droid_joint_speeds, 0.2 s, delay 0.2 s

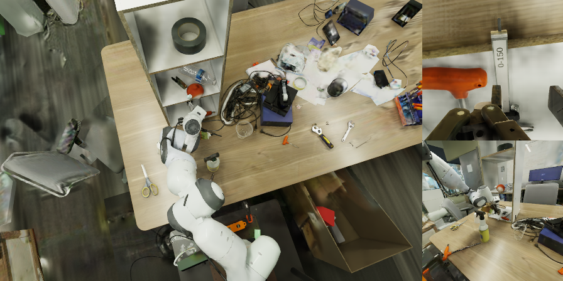R joints 38 56 -31 -94 60 166 -24, 766 79 83, 47 -5 -88, 12 99 1, 42. Camera 239 118 1427, 26 -8 -96, -25 -97 2

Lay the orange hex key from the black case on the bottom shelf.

[0.54, -0.37, -0.49, -0.30, -0.38, -0.70, 0.80, 0.48]
